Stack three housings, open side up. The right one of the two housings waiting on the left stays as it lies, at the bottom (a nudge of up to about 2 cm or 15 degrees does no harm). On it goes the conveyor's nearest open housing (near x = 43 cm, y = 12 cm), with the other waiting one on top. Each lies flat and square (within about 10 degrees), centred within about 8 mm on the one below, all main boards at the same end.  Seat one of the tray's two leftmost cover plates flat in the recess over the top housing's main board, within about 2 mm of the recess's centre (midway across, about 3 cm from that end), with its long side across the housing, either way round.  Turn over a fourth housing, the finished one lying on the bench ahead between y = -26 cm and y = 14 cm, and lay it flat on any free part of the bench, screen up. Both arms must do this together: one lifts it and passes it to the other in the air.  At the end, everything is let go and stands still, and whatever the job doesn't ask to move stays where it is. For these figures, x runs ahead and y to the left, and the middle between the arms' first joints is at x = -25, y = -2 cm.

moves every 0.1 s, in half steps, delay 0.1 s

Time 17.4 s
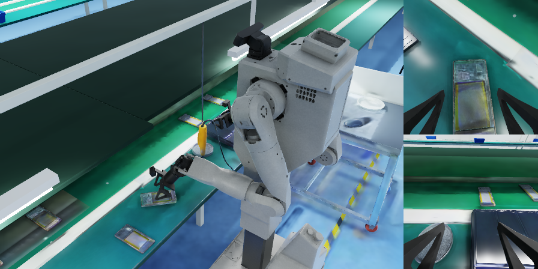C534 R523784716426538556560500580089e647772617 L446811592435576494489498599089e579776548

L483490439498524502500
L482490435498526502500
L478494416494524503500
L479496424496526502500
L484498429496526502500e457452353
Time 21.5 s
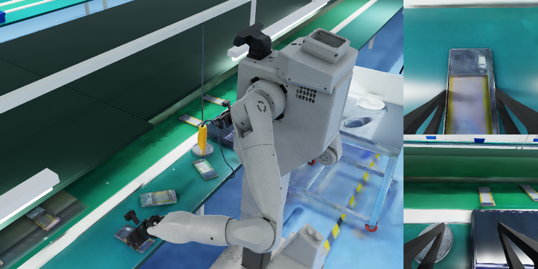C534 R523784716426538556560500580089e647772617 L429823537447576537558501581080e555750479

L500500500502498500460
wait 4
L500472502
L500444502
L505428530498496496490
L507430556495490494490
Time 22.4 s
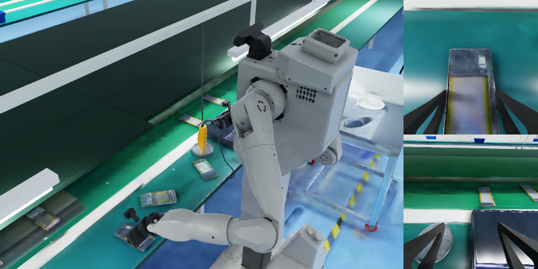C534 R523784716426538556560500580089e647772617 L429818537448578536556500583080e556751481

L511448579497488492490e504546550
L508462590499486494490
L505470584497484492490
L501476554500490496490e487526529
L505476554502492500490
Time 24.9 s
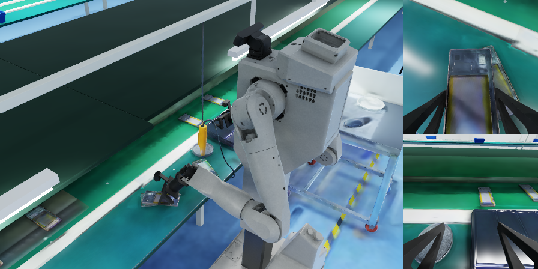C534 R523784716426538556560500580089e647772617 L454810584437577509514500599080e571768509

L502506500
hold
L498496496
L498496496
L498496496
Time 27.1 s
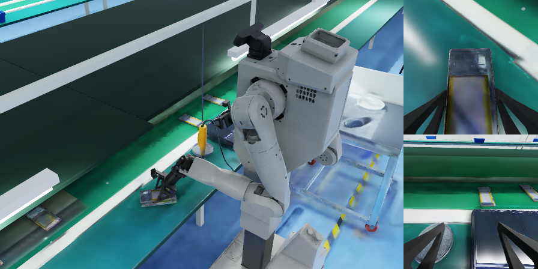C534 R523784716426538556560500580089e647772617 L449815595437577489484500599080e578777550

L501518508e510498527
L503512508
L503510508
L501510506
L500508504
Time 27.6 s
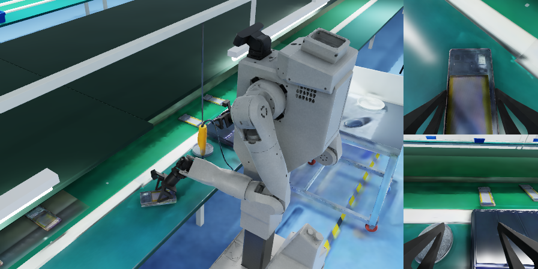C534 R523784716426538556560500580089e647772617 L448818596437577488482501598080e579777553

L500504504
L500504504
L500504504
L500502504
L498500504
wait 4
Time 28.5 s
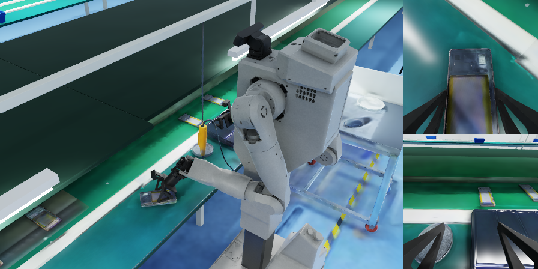C534 R523784716426538556560500580089e647772617 L448818597437576488482501598080e579777553

hold
R525500514 L502500500500500500514
R553500529 L502500500500500500511
R572500540 L502502500500500500510
R550502522
R541502514 L502492500
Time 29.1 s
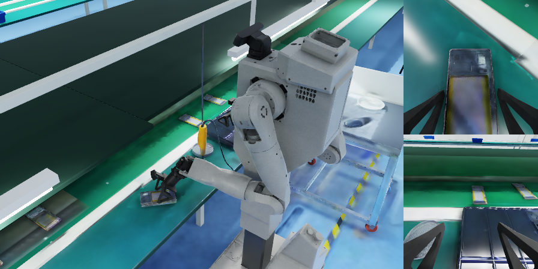C534 R532784723427538557561499579089e652770618 L448818597437576488482500598089e579777554

R550500520 L502484498
R569498536 L502480498
R550502526 L502488498
R544508516501492494500 L502482498e507498515
R550506518501486494500 L504472498e510496517
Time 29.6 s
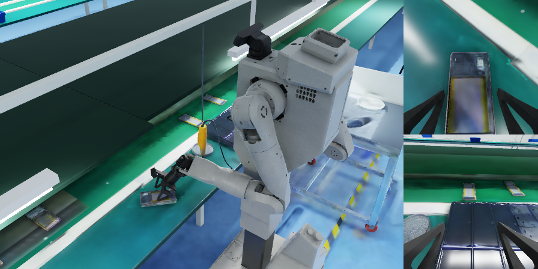C534 R544784728426538556560499580089e661766620 L448815597436576488482500598089e579777554

R569504536503486490500 L502462500
R567516530504480482500 L500476502
R547520512504470480500 L500490500
R533518505506466477495
R529516509506468475495e548466568
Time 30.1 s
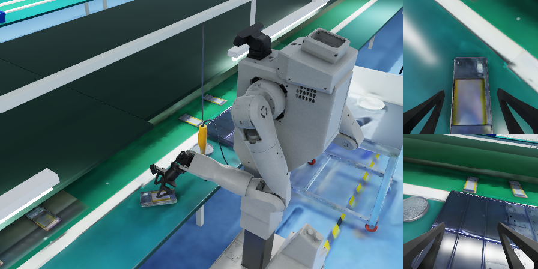C534 R556786732421545542543492590088e674759631 L448809596436576488482500598089e580776557

R525516506506466475495e538470565
R525516506506468477500
R525516506506468477500
R527516506508466477500
R527516508508466477495e524468562
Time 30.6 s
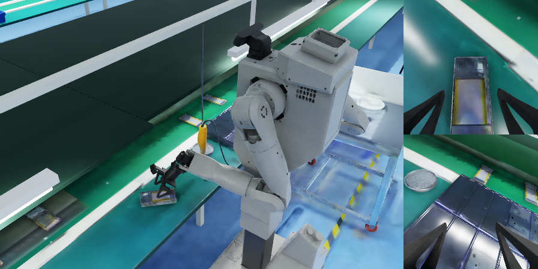C534 R562790733422559522514482597082e684750648 L448810596436576488482500598089e580776557

R527516508508466477495e513476557
R525516508506468477495
R523514506506468477500
R523512508508466477500e507474560
R527516508506466477500e500482548
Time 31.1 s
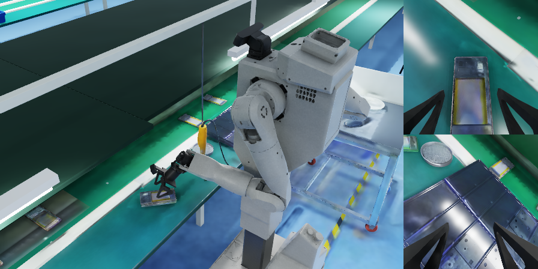C534 R568793734431572504481477595075e689742664 L448810596436576488482500598089e580776557

R525516508506468479500
R521512508506468479500
R521510510508466477493e495480555
R525514508508466477493e490490545
R523516510506468479494
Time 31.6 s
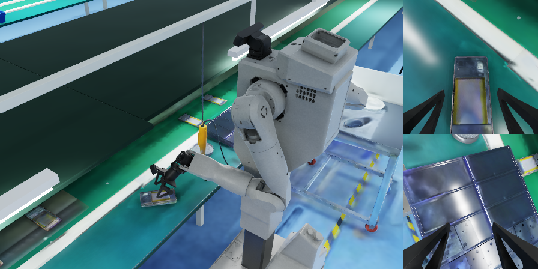C534 R575797735448585490450479584070e690736677 L448810596436576488482500598089e580776557

R521514506504468480500
R523508514508466477500e488484549
R523508514508466477500e485492539
R517510511506470481500
R519512506506468479500
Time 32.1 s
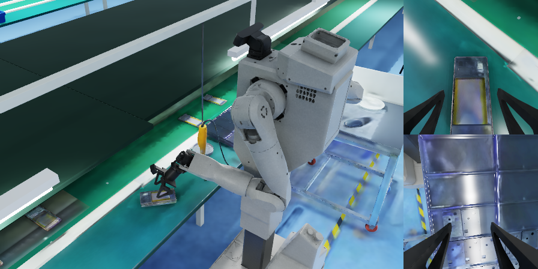C534 R581801736468593482426488566066e687733686 L448810596436576488482500598089e580776557

R517512513506472481494
R513514511505480488495e485504517
R509512505501490494500e487522493
R498512500
R498514500
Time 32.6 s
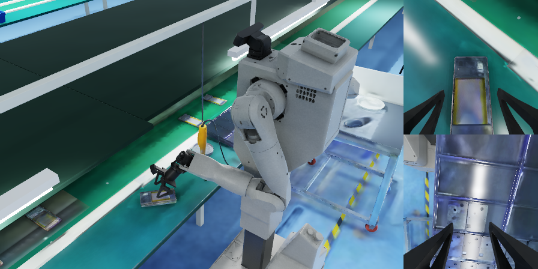C534 R584804737482596480415495552060e685731692 L448810596436576488482500598089e580776557

R500516500
R498510504e493520489
R498508502e491522487
R498510500
R498508500
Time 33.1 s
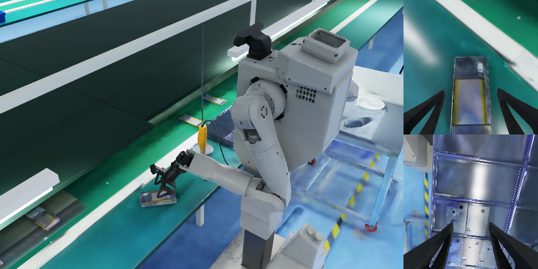C534 R584807737482596480415495552060e684734691 L448810596436576488482500598089e580776557

R500504502
hold
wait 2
R496502504506502503500
R493502509513504507500
R492504505513506511500
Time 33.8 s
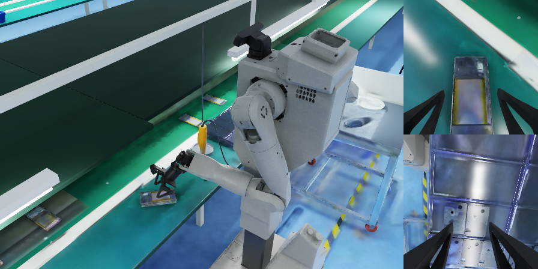C534 R584808738481597483415492552060e684735689 L448810596436576488482500598089e580776557

R494504503511506511500e506526455
R498508500511508509500e504530449
R494506501511508511500
R490504501513506513500
R494504505513506511500
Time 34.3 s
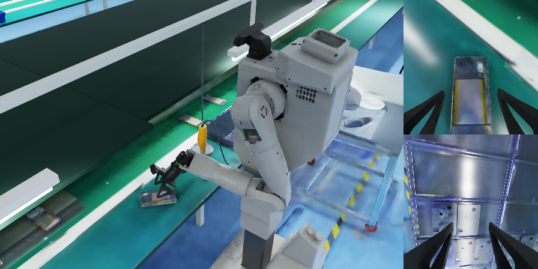C534 R581809740470595496419477555060e685740680 L448810596436576488482500598089e580776557

R496504502511506511500e498528452
R496504502511506511500e495532446
R494506501509506509500
R494510499507504505500
R496510498
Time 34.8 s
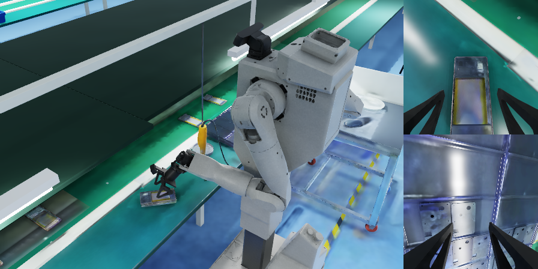C534 R580810742463593507425466556060e685745671 L448810596436576488482500598089e580776557

R500510500e490518483
R502508498e491516485
R498504498
hold
hold
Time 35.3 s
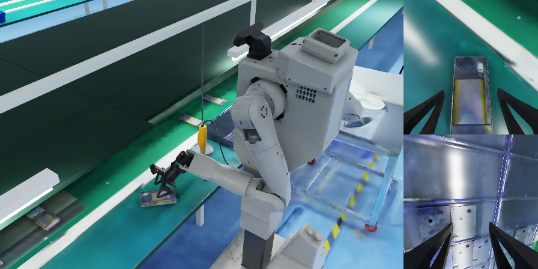C534 R580811741462592508425464556060e683747668 L448810596436576488482500598089e580776557

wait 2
R500504500
R500508500
R500510500
R500512498e491514487
R500506500e491514487
hold
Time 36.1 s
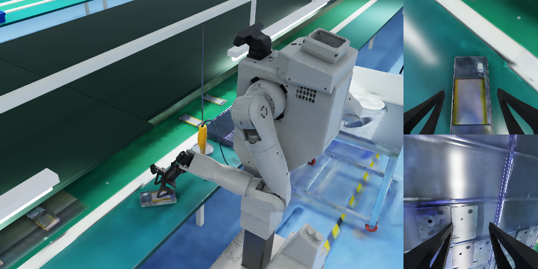C534 R580813741463592508424465555060e683748668 L448810596436576488482500598089e580776557

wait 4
R504504498
R506504495
R507504493
R507502493
R508504495e496508482
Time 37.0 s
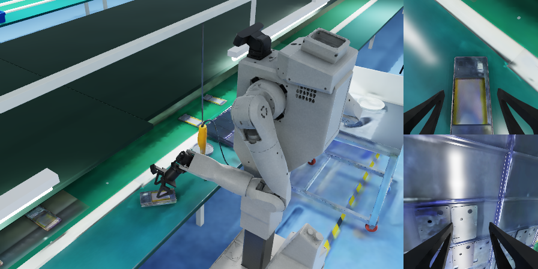C534 R580813742462592508425464555060e682749666 L448810596436576488482500598089e580776557

R506504495e495510484
R506504495
R506504495
R504502496
R506504495
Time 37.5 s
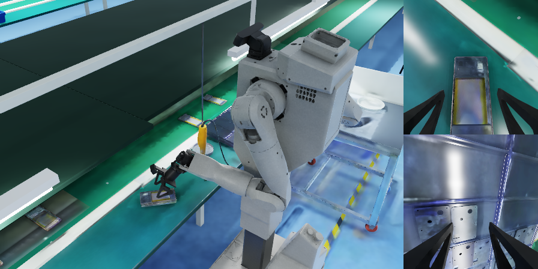C534 R580812741461592509425463555060e682750664 L448810596436576488482500598089e580776557

R504504496
R504502496
R504502498
R504502498
R504502498
R502502498
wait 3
R506502495
R507502493
R509502493
R507502493
R506502495e494510482
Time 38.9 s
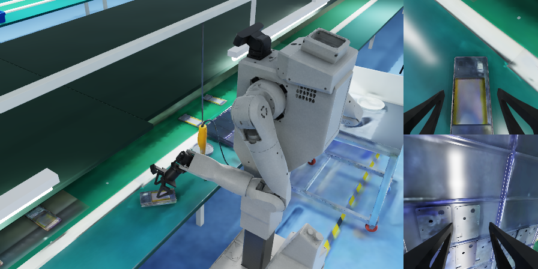C534 R581813741461592509425463555060e682750663 L448810596436576488482500598089e580776557

Re493512485
hold
hold
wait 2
R496500500496500498500
R496500502494500497500
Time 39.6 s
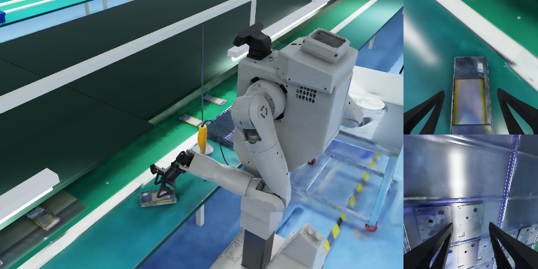C534 R582813740462592509425464555060e682751661 L448810596436576488482500598089e580776557

R496500504491500495500
R496500502491498495500
R494498505491498495500
R495496507491500495500e485510517
R495496507491500495500e483510518
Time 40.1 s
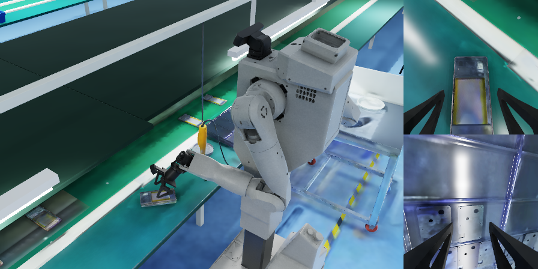C534 R582814740467594501422472556060e680751666 L448810596436576488482500598089e580776557

R491494509494500497500
R491492511494500497500
R491490509494500497500
R491490511494500497500
R489488511496500498500
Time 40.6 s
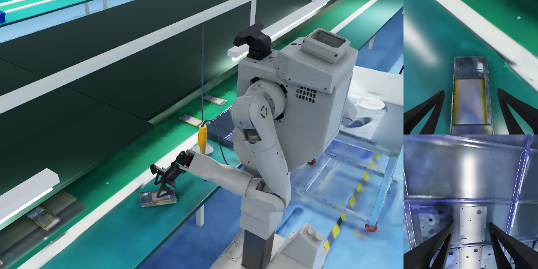C534 R583815740472596494421480558060e677753670 L448810596436576488482500598089e580776557

R489490511494500497500
R487488513494500497500
R487488515494500499500
R487486515496502498500
R487486513496502498500
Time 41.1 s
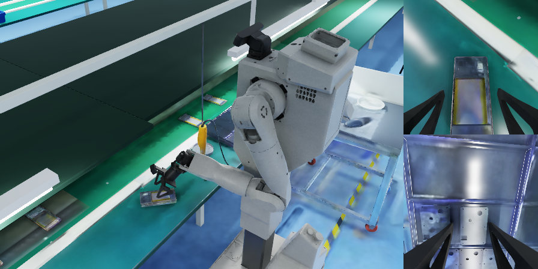C534 R583815740478597486419490558060e675752675 L448810596436576488482500598089e580776557

R485486513496500498500
R485486515496500500500e502480540
R487484517498500500500e504474544
R492484519
R491486515502502500500
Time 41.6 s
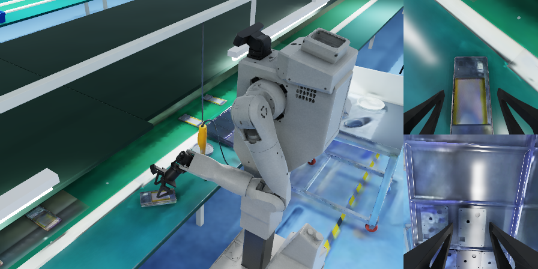C534 R582815740482596481418496558060e674750681 L448810596436576488482500598089e580776557

R489488509
R489488507e501490514
R489488509e503490514
R495490509
R496494504
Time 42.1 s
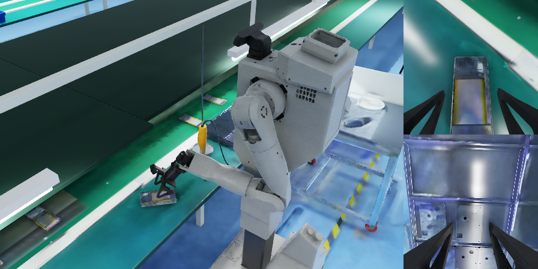C534 R581814742482597481419497559060e674749684 L448810596436576488482500598089e580776557

hold
hold
R498504498
R498512498500500502500
R500510500
R500510498e505492506
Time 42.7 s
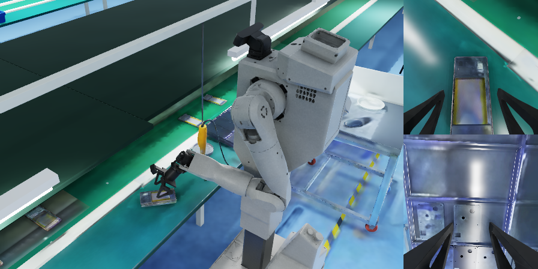C534 R581814742481596482419496559060e674748684 L448810596436576488482500598089e580776557

R502512500e505490508
R502508500
R502506502
R502506500
R502506500
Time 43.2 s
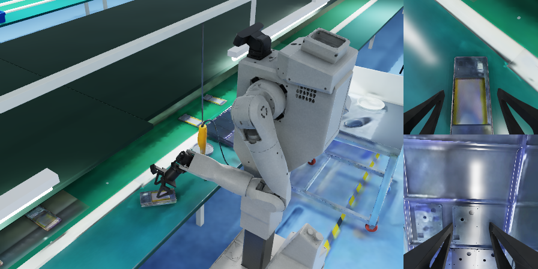C534 R580815742481596481419495559061e675748685 L448810596436576488482500598089e580776557

R500504500
R502504500
R500504500
R500504500
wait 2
R502502498
R506502497
R506502497
R508502495
R509504493
R511504493
R511504493
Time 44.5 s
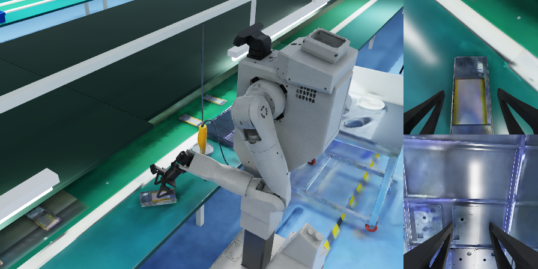C534 R580815742479596482420494559061e675747685 L448810596436576488482500598089e580776557

R511504493
R509504493
R510504495
R510504495
R508504495
R508504495
hold
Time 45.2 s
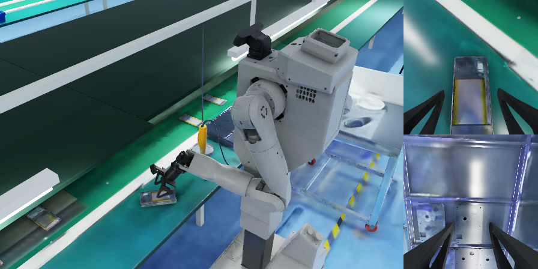C534 R582815741481596482419495559061e676747684 L448810596436576488482500598089e580776557

R494498501
R494498501
R496498500
R496498500
hold
R498498500500500502495
R498498500500500502495
R498498500500500502491
R496498502500500502491
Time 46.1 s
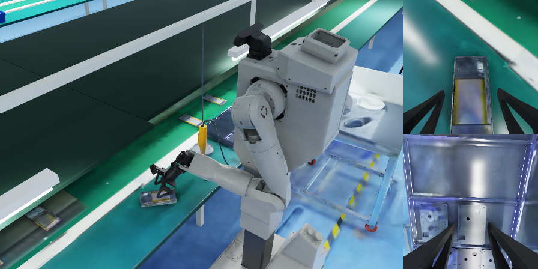C534 R583816741482597481419496559055e676747684 L448810596436576488482500598089e580776557

R494498503500500502491
R490498505502500504491
R490498505502500504491
R490498505502502504491
R491498507502502504495
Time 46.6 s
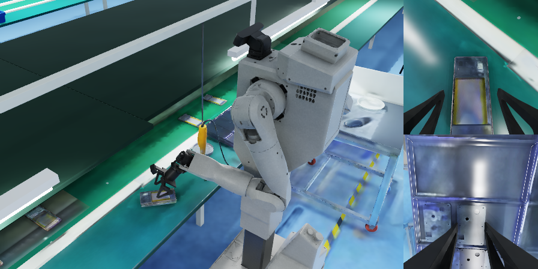C534 R583816740483597480419498559044e676747684 L448810596436576488482500598089e580776557

R493498507502500504495
R492498505502500504495
R492500505502502504506
R491498507
R491498507
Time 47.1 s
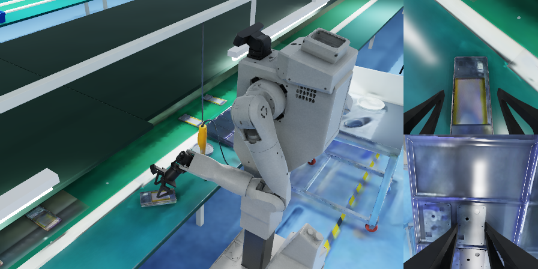C534 R583816740483597480419498559044e676747684 L448810596436576488482500598089e580776557

R490498505
R492498505
R491498507
R491498507
R491498507
R492500505
R492498505
R492498505
R491498507
R491498507
R491468507
R491440507
R462430499
R435438496e485482554
R415458494e471486563
R416464503504496502500
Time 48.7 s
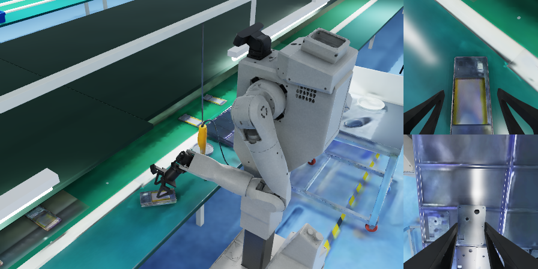C534 R575808736482596479420498560044e675746688 L448810596436576488482500598089e580776557

R419470511506498501500
R445478511
R446480505e471494539
R438480505e466492545
R426482501
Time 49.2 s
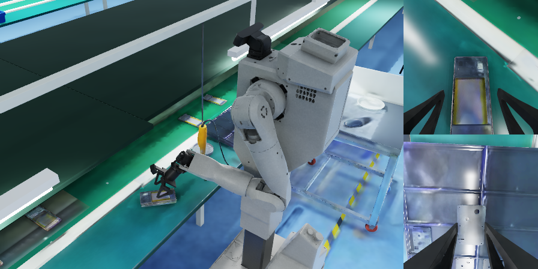C534 R560805735482596480419497558044e667747697 L448810596436576488482500598089e580776557

R443472515504502504500
R443474513504502504500
R436484504e455504532
R423490489e443506535
R442476505
